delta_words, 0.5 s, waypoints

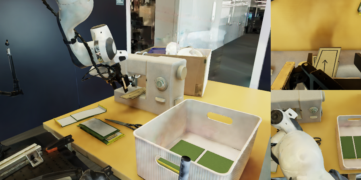R -77 354 1004, 23 93 28, -78 1 62, 75. Camera 493, 0 33 94, 100 0 0

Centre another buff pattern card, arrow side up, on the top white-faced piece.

R right 16 down 46 away 21 tipaway 0 open 1
